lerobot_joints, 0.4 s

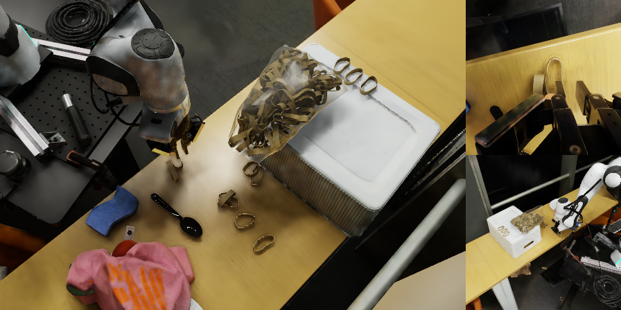R joints 4 24 -2 -138 -8 166 40, 504 10 42, 6 -4 -100, 50 87 0, 20. Camera 821 -320 900, -21 40 -89, 87 49 1
{"j1.pos": 3.5, "j2.pos": 24.2, "j3.pos": -2.4, "j4.pos": -138.1, "j5.pos": -8.5, "j6.pos": 166.4, "j7.pos": 39.5, "grip.pos": 22}

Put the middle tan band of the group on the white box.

{"j1.pos": 2.1, "j2.pos": 27.2, "j3.pos": -1.4, "j4.pos": -137.1, "j5.pos": -8.8, "j6.pos": 168.3, "j7.pos": 37.2, "grip.pos": 22}
